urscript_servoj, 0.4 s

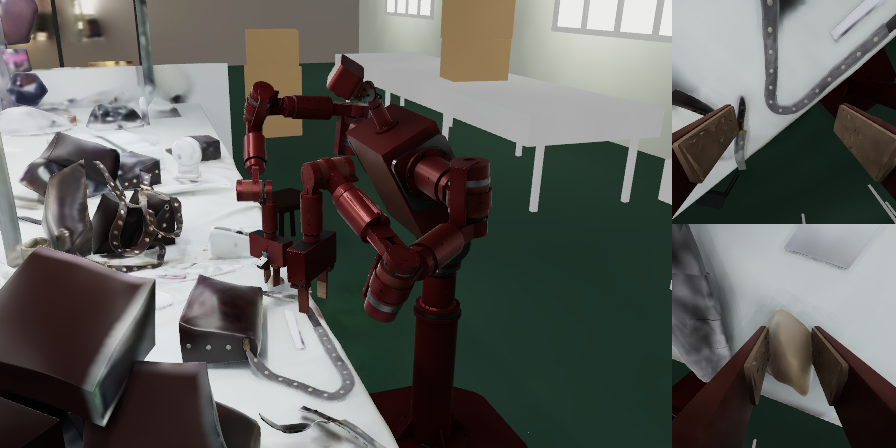R joints 35 96 -38 -80 105 54 48, 479 -151 34, 0 0 -100, 52 -85 0, 28. L joints -25 53 -23 -113 -96 110 -31, 489 355 214, 0 0 -100, -70 -71 0, 74. Base. Head -22 60. Camera 821 1575 853, -28 -90 -34, -95 30 0
servoj([0.6041, 1.6765, -0.6570, -1.3945, 1.8334, 0.9383, 0.8294]) # right
rq_move(157) # right
servoj([-0.4408, 0.9224, -0.3980, -1.9651, -1.6745, 1.9235, -0.5469]) # left
rq_move(0) # left
set_base([0.000, 0.000, 0.0000])
set_head([-0.3829, 1.0488])

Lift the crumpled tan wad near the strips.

servoj([0.6702, 1.6400, -0.6232, -1.4316, 1.8921, 0.9592, 0.9095]) # right
rq_move(219) # right
set_base([0.000, 0.000, 0.0006])
